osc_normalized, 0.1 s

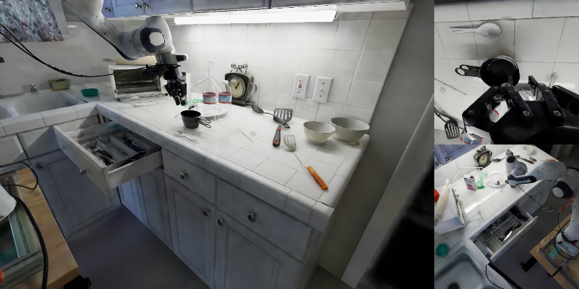R 707 16 320, 15 -19 -97, -1 98 -19, 31. Camera 127 -760 605, 65 60 -46, 69 -73 1

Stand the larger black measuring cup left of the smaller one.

[-0.003, -0.002, 0.001, 0.000, 0.000, 0.000, 0.25]
